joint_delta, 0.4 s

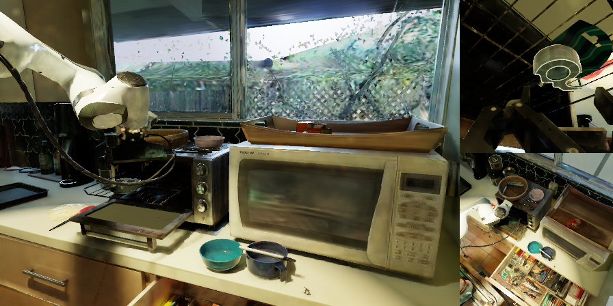R joints -4 3 7 -115 42 137 -77, 653 114 213, 35 48 -81, -80 60 1, 72. Camera 25 -605 436, 86 48 -19, 48 -88 -1

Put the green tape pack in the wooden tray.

R502525513476570559433510
